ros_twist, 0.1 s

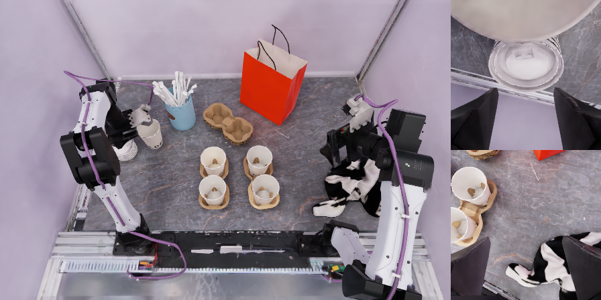R 218 -274 303, 72 40 -56, 50 -87 1, 85. L 360 428 102, 5 -4 -100, -94 -35 -3, 61. Camera -172 4 953, 49 3 -87, 1 -100 -3

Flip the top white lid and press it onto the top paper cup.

right_twist: {linear: {x: 0.000, y: 0.000, z: 0.000}, angular: {x: 0.00, y: 0.00, z: 0.00}}
right_gripper: {position: 0.086}
left_twist: {linear: {x: 0.006, y: 0.006, z: -0.013}, angular: {x: 0.00, y: 0.00, z: 0.00}}
left_gripper: {position: 0.062}
